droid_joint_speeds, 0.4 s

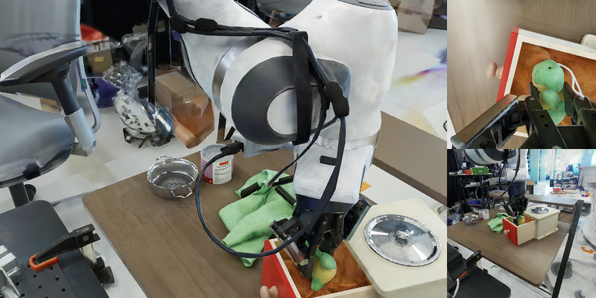R joints -14 27 0 -120 -1 147 82, 568 -136 95, 0 1 -100, 100 -9 0, 30. Camera 235 -422 546, 46 70 -54, 84 -55 0

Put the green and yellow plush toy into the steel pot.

[0.00, -0.10, 0.00, 0.00, 0.00, -0.12, 0.00, 1.00]
